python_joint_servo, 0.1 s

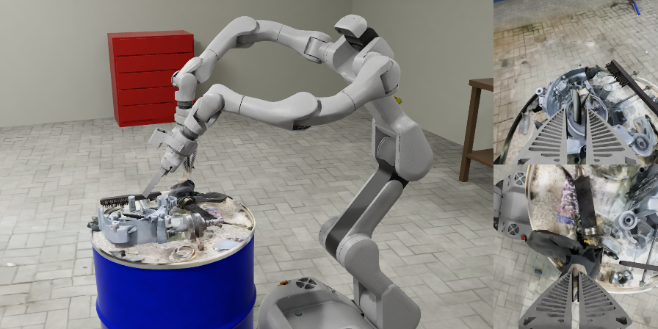R joints 63 -35 -137 -83 37 -20 59, 563 -237 138, 0 -1 -100, 98 20 0, 9. L joints -15 9 50 -58 -62 66 21, 758 3 162, 55 -19 -81, -42 -90 -7, 33. Camera 1021 1686 865, -32 -88 -34, -94 34 0
right.servo_j([1.092, -0.604, -2.397, -1.449, 0.643, -0.342, 1.021])
right.gripper.move(0.009)
left.servo_j([-0.256, 0.164, 0.870, -1.004, -1.085, 1.156, 0.365])
left.gripper.move(0.033)

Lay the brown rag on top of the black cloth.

right.servo_j([1.075, -0.594, -2.391, -1.485, 0.659, -0.383, 0.984])
right.gripper.move(0.006)
left.gripper.move(0.034)
